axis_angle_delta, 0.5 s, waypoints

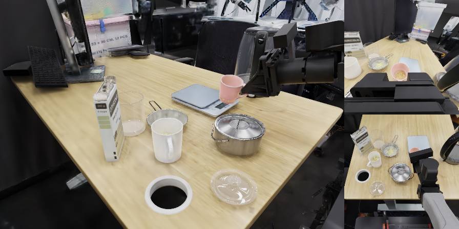R 402 21 113, 95 16 -27, 21 -97 16, 11. Camera 131 534 348, 65 -58 -49, -67 -74 -2

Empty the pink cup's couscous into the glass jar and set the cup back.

position: 7.3 5.1 3.8; rotation: -0.35 -0.73 0.59 20.2; gripper: 0.0
